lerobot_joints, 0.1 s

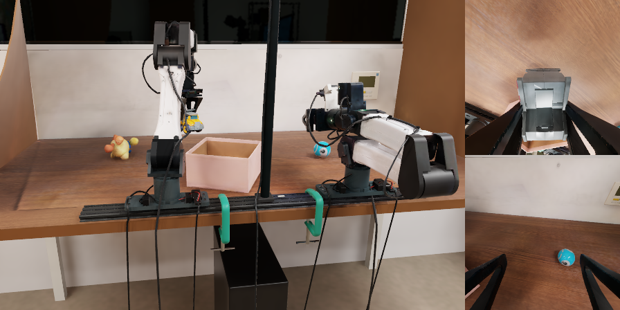R joints 5 1 4 -12 -2 -3, 234 -222 174, 98 11 -16, 12 -99 4, 93. L joints -10 122 118 -91 0 -48, 380 181 161, -9 2 -100, 62 -78 -7, 44. Camera -875 224 422, 94 -15 -30, -16 -99 0
{"right_j1.pos": 5.2, "right_j2.pos": 0.9, "right_j3.pos": 3.7, "right_j4.pos": -12.4, "right_j5.pos": -1.7, "right_j6.pos": -2.6, "right_grip.pos": 100, "left_j1.pos": -10.3, "left_j2.pos": 122.2, "left_j3.pos": 118.0, "left_j4.pos": -90.7, "left_j5.pos": -0.3, "left_j6.pos": -48.4, "left_grip.pos": 47}

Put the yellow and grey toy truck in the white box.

{"right_j1.pos": 5.2, "right_j2.pos": 0.9, "right_j3.pos": 3.7, "right_j4.pos": -12.4, "right_j5.pos": -1.7, "right_j6.pos": -2.6, "right_grip.pos": 100, "left_j1.pos": -17.3, "left_j2.pos": 109.7, "left_j3.pos": 110.9, "left_j4.pos": -90.9, "left_j5.pos": -0.6, "left_j6.pos": -31.9, "left_grip.pos": 0}
